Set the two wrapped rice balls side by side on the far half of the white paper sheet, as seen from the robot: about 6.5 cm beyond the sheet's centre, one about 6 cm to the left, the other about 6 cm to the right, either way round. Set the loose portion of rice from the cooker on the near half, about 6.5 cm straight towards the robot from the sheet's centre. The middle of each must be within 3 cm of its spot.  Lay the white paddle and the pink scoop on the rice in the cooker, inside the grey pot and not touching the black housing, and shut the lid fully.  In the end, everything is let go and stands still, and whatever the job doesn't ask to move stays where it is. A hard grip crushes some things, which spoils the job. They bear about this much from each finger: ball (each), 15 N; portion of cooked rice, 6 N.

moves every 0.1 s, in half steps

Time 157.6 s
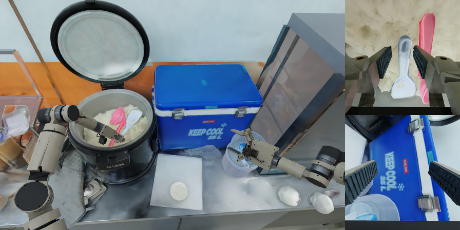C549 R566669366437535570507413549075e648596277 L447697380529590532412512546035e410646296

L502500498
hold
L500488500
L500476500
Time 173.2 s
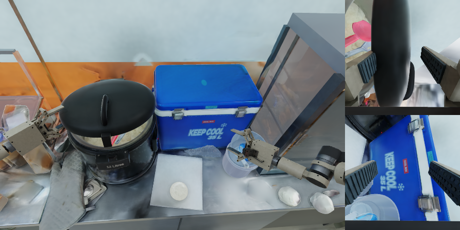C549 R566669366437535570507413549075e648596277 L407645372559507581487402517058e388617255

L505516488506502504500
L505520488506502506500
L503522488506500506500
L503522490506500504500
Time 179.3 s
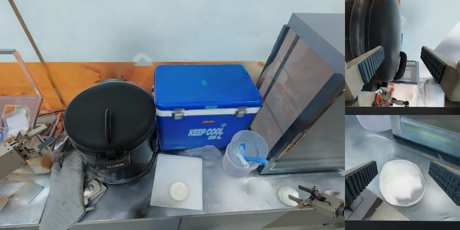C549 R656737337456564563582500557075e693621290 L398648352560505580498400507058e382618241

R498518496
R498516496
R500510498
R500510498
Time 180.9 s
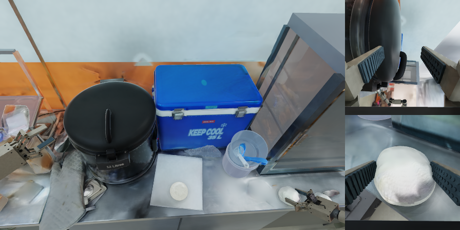C549 R656745337456564563582500557075e697630295 L398648352560505580498400507058e382618241

R500504500e508504495
R500504500
R500504500
R500506500
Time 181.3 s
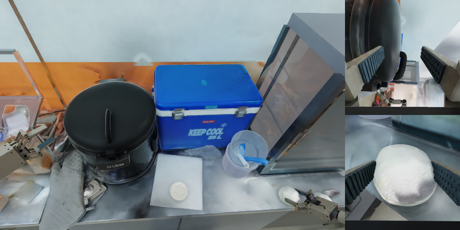C549 R656746337456564563582500557075e698631295 L398648352560505580498400507058e382618241

R500506500
R500504500
R500504500
hold
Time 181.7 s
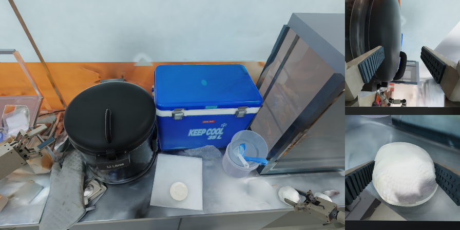C549 R656746337456564563582500557075e699632295 L398648352560505580498400507058e382618241

hold
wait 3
R500502498500500498495
R500502498500500498495
R500500500500500500495
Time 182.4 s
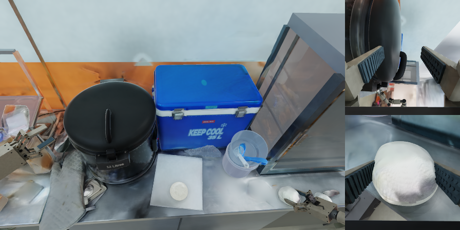C549 R656747337457564563582500557073e699632295 L398648352560505580498400507058e382618241

R500500500500500500491
R500488500500500500491
R500476500500500500491
R500472500500500500491
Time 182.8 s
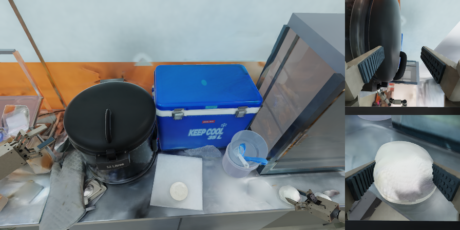C549 R656743337457565563582500557067e698629293 L398648352560505580498400507058e382618241

R500472500500500500495
R500472502500500500495
R500470502500500498495
R500470500502500498505
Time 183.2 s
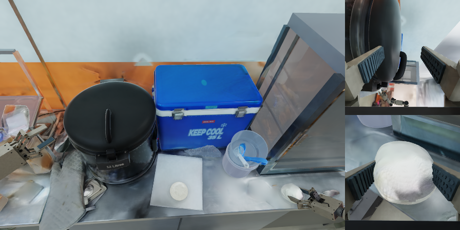C549 R656737337457565563582500557067e695622290 L398648352560505580498400507058e382618241

R500472500
R500484502
R500494502
hold
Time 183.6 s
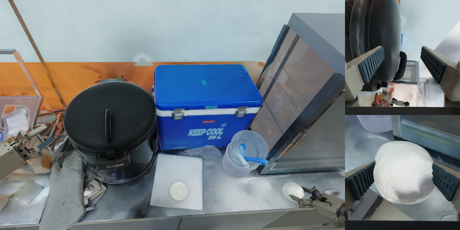C549 R656735337457564563582499557067e693619288 L398648352560505580498400507058e382618241

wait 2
R490496503500496500500e492496503
R459486513500482498500e471484512
R418474522503466492500e442472520
R382466523507454488500e416464526
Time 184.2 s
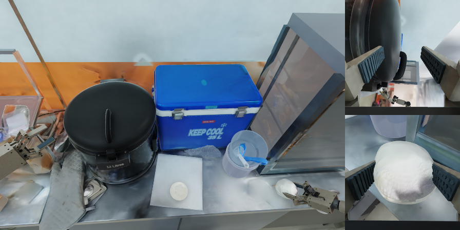C549 R643731340449566555571496571067e684615290 L398648352560505580498400507058e382618241

R352466515507444485500e396462526
R334472499506438480500e378460519
R325478482508436479500e369466510
R324488466510436477500e368474500
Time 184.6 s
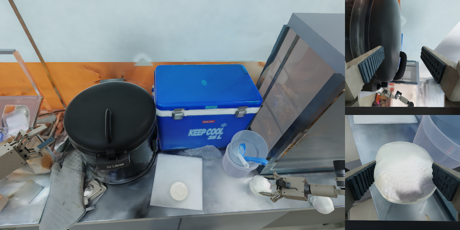C549 R608726338439572532530484594067e659607293 L398648352560505580498400507058e382618241

R331498451510440477500e372484490
R346502442510446481500e383490483
R370506442507456485500e403498480
R404508448507468488500e429500482
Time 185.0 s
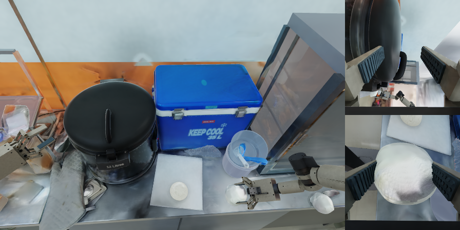C549 R578726327441579515493476597067e637605291 L398648352560505580498400507058e382618241

R442504465504480494500e459502487
R479502486502492498500e484502495
R496500498
hold
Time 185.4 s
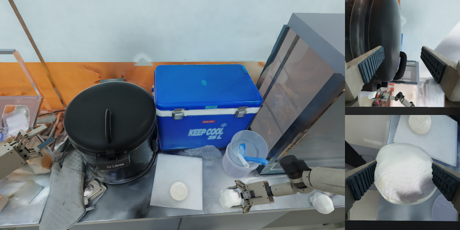C549 R573727324441580513486474596067e632605289 L398648352560505580498400507058e382618241

hold
hold
R493500508e498504504
R472500528506502504500e493512513
R442502550511502509500e486524527
